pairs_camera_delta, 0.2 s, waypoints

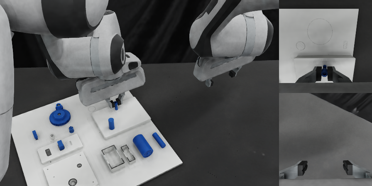R 247 -46 906, 0 71 70, 88 -33 34, 76. L -74 29 915, 9 81 58, 88 -34 34, 11. Camera 706, 0 -71 -70

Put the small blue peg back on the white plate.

R: position x=+0 y=+0 z=+0 rotation rx=+0.0 ry=-0.1 rz=-0.1 grip=+2 | L: position x=+1 y=+4 z=-1 rotation rx=+6.4 ry=-2.5 rz=+2.5 grip=-5
